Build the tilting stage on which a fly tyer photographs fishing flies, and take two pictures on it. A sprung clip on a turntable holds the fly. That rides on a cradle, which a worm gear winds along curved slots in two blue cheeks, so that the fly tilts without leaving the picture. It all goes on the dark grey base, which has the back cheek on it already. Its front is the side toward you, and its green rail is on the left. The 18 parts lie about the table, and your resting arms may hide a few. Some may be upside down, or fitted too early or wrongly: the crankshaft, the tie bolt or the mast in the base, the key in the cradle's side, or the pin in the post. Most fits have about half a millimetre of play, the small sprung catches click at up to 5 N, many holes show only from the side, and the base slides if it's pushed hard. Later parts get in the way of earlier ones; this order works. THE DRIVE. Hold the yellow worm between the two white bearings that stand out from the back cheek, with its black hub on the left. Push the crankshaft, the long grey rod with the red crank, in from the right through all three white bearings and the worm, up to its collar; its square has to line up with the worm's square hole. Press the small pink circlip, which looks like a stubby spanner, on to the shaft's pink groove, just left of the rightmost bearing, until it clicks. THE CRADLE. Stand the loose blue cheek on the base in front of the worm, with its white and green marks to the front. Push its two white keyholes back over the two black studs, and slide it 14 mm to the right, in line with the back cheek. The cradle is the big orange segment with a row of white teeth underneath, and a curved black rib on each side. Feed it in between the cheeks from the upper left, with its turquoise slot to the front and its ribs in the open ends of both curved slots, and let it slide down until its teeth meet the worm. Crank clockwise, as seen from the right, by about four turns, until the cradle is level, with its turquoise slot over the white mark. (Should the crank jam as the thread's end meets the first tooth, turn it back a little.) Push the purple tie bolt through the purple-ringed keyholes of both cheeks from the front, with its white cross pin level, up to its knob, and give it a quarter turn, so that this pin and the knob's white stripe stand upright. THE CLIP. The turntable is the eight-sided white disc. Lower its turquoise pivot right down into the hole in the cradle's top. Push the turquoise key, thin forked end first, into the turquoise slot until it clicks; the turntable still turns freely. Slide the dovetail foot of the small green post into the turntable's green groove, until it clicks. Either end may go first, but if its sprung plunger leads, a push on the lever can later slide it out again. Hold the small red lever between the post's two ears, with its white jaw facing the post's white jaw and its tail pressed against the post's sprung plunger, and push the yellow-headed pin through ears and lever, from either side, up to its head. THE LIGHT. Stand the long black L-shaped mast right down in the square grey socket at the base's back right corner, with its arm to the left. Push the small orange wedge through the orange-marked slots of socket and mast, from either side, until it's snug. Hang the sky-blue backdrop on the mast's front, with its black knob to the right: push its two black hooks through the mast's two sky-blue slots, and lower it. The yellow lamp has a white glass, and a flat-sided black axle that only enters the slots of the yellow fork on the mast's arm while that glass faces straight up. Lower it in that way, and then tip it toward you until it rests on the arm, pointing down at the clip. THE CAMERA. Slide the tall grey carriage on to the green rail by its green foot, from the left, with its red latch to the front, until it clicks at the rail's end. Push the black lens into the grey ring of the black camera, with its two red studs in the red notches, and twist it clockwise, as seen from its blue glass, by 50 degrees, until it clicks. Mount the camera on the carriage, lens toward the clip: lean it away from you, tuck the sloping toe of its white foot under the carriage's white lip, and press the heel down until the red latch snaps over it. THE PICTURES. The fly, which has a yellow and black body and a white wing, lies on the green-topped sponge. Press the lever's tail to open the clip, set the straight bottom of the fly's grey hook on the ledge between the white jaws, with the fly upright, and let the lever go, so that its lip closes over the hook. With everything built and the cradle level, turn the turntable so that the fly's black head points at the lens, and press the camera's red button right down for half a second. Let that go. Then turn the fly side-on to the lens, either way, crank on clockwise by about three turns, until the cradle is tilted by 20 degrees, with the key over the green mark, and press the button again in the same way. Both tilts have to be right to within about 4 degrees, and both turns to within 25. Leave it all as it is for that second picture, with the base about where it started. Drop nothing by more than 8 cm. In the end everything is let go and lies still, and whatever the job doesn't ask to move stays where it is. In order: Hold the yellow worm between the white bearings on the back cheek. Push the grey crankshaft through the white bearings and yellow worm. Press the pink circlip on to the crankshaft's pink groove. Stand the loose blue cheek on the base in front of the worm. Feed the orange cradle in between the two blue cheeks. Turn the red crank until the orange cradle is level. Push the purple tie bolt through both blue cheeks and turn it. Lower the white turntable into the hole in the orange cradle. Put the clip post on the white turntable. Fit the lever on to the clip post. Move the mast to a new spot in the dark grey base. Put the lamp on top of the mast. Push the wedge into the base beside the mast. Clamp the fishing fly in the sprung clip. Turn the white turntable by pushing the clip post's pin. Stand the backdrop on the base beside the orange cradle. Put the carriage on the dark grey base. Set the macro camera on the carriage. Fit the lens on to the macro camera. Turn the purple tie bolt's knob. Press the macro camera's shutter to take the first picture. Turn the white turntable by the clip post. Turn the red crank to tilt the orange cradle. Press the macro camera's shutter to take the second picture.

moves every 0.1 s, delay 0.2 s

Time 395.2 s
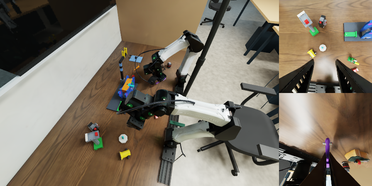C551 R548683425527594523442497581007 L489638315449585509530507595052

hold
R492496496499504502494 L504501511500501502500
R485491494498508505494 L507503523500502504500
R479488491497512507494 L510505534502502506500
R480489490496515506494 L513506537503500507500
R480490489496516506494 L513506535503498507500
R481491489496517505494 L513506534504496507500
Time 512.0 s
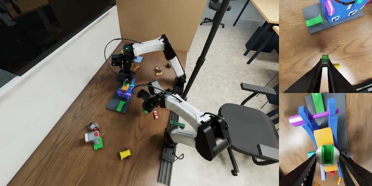C551 R479666403491599490409496542052 L509664354459586529561502579013

R496499500498472502490
R496499500498471502490
R496498499498471502490
R495498499498472501490
R495498499498473502490
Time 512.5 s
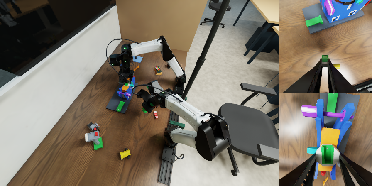C551 R479666404495599488401496511052 L509664354459586529561502579013

R495498499498475502490
R496499499498479502490
R496498499498483502490
R496498499498488502490
R496498499498492502490
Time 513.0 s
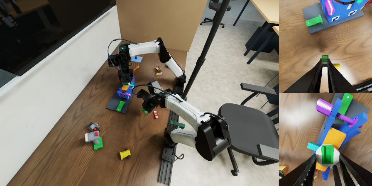C551 R479666404499599487401497484052 L509664354459586529561502579013

R496498499498495502523
R496498499498497501523
R497499499498498501515
R498500498497498500500
R500503498498498499500
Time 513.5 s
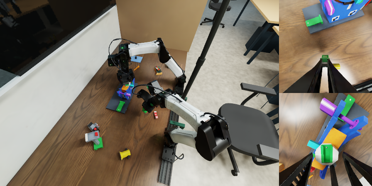C551 R478665404498599487402495480073 L509664354459586529561502579013

R500503497
R500496498
R500489499
R498481501
R498478502
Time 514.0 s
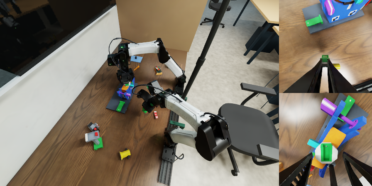C551 R479664405499599487403496478073 L509664354459586529561502579013

R498486501
R498495499
R500502499
R500503499
R501502499
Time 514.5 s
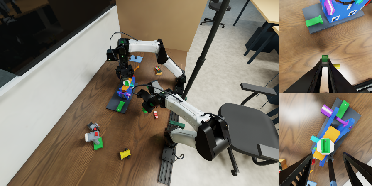C551 R478658406498599486403495478073 L509664354459586529561502579013

R501502499
hold
hold
hold
hold
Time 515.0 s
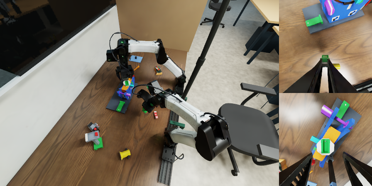C551 R478658405498599486403495478073 L509664354459586529561502579013

R500500500498504501500
R499498500497508502500
R502494501495514503500
R504485501493520504500
R507478501491523505500
R507475500490525506500
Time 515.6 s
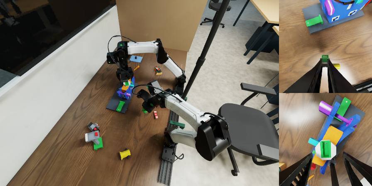C551 R479664406499598482401497487073 L509664354459586529561502579013

R507478499489525505495
R508480499488525503495
R508482498487525502493 L495496507501502497490
R507482498487525502495 L489492514501504493490
R507481498487524501493 L484481525503507489490
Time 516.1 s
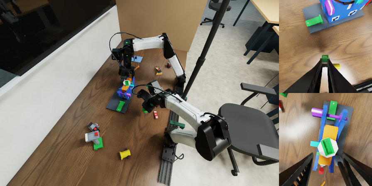C551 R481662407489595472402494518067 L508665354460587529561502579013

R507480498487523501495 L483470534505511487490
R505481497489518502500 L489473531506512489490
R505482497489518501495 L496470532508515490490
R505482497488518501495 L501466531507518489490
R504483498490516501500 L500468529508515492490
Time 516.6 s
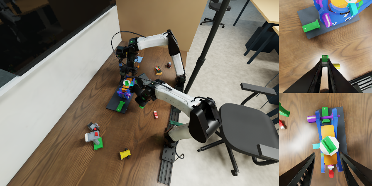C551 R482660407482591464410499543058 L502659361475592530565493575013

R505482498489517501495 L500467531510518495490
R505482498487518501495 L503467530509521495490
R507482499485520500493 L496469533510524499490
R506481499484522500495 L491474534511525502490
R507481498483522499493 L483485531509525506490
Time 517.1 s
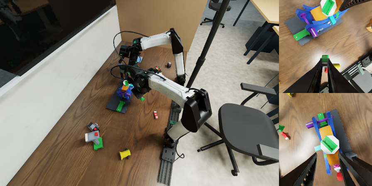C551 R484660407475586456421508561050 L500647371490591539578483560013

R508481497482521498495 L476492531508525508490
R508482497482519497493 L470500530507523510490
R507483497482518497495 L467503530507521512490
R505483496485514498500 L474501524506517510490
R506483497484515498495 L476501522505515510490
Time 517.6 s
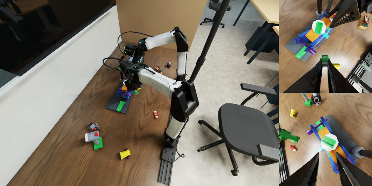C551 R485659407466578448439524576039 L489648382493588547592488536013

R506483497484515498495 L477500523504513510490
R506483498487512498500 L482498519504510507490
R506483498485512498500 L488498517503508505490
R506483498484513498500 L490495518504506505490
R509484499481515496500 L490493520504505505490
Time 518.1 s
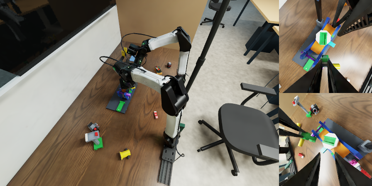C551 R486657407460571442454539580035 L482651388492587549597495523013

R509482498479515495500 L489493522503503505490
R509482498478515494500 L491493517502502504490
R509483498477514493500 L493495512502502504490
R510483498477513493500 L494496508501501503490
R510483498476512493500 L494496507501501503490
